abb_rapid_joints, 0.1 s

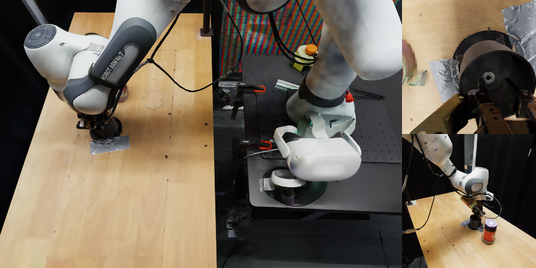R joints 13 42 -4 -95 4 138 7, 676 115 51, 0 0 -100, -1 100 0, 28. Camera 326 498 761, 3 -46 -89, -100 -8 1
MoveAbsJ [12.7,41.9,-3.6,-94.7,3.7,137.9,6.9], vmax, fine, tool0;
g_MoveTo 28.1;

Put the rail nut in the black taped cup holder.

MoveAbsJ [12.5,32.0,-3.4,-101.0,4.8,130.1,8.3], vmax, fine, tool0;
g_MoveTo 23.2;
